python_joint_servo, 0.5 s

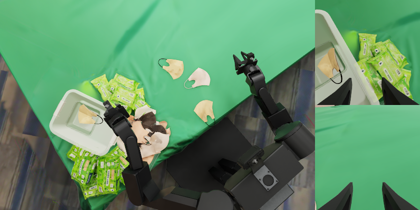R joints 4 20 -11 -115 -16 -16 46, 412 -389 158, 88 -28 -38, -31 -95 -1, 41. L joints 47 -35 -32 88 43 19 -70, 602 277 242, 69 -7 -72, -11 -99 -1, 41. Camera 364 204 1437, 9 -8 -99, -64 -76 0
right.servo_j([0.076, 0.342, -0.183, -2.008, -0.271, -0.273, 0.799])
right.gripper.move(0.041)
left.servo_j([0.819, -0.610, -0.567, 1.538, 0.746, 0.337, -1.225])
left.gripper.move(0.041)

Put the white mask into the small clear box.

right.gripper.move(0.042)
left.servo_j([0.787, -0.485, -0.713, 1.621, 0.819, 0.086, -1.177])
left.gripper.move(0.042)
